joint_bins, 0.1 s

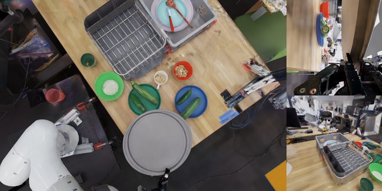R joints -61 65 -12 -89 78 70 -68, 409 -372 104, 72 69 3, -1 -4 100, 12. Camera 438 -36 1140, 3 6 -100, 90 -43 0

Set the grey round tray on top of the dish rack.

133 119 130 116 129 133 125 0
